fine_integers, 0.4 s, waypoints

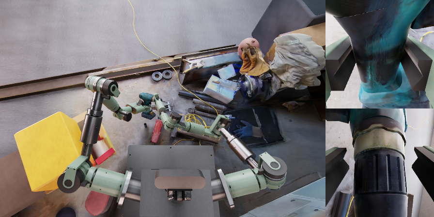R 533 102 318, 79 26 -55, 55 11 83, 62. L 523 174 222, 46 -47 -75, -54 -82 18, 42. Camera 2 56 1491, 36 0 -93, 1 -100 1
53342,10214,31832,14625,18830,10615,6158,52311,17435,22222,25605,-6654,8564,4194

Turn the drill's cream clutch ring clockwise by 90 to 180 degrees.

52570,9810,32490,14616,18841,10607,7193,52309,17436,22222,25605,-6654,8563,0
